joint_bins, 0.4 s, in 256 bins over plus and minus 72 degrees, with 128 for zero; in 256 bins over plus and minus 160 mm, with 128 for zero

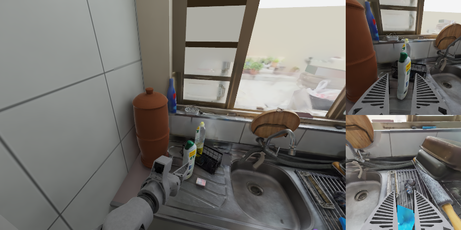R joints -108 -26 58 -109 48 -27 18, 313 -708 149, 79 -28 -55, -33 -94 0, 43. L joints 81 18 24 -152 -5 47 7, 466 -5 235, 85 -40 -34, -42 -91 1, 63. Base. Camera 58 25 700, 87 -1 -50, 0 -100 0

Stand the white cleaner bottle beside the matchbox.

done
